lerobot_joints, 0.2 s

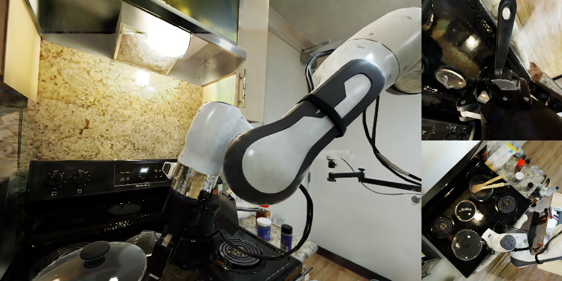R joints 27 7 -4 -125 0 151 3, 582 240 119, 29 11 -95, -36 93 0, 60. Camera 351 498 373, 46 -89 1, -89 -45 5
{"j1.pos": 26.7, "j2.pos": 7.3, "j3.pos": -4.3, "j4.pos": -125.2, "j5.pos": 0.5, "j6.pos": 151.2, "j7.pos": 3.3, "grip.pos": 68}

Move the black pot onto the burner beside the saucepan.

{"j1.pos": 26.6, "j2.pos": 10.4, "j3.pos": -4.4, "j4.pos": -124.2, "j5.pos": 1.1, "j6.pos": 153.3, "j7.pos": 2.7, "grip.pos": 68}
